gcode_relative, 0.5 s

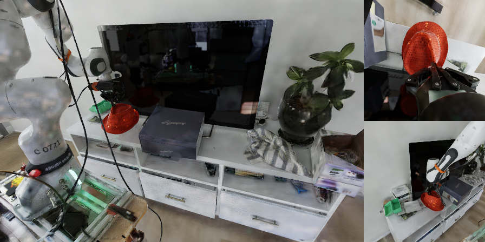R 486 275 179, 0 1 -100, -40 92 1, 3. Camera -167 -636 695, 71 45 -54, 50 -86 -6

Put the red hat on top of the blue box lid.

G91 G1 X-3.4 Y-24.0 Z62.0 A0.0 B0.0 C0.0 S0.0
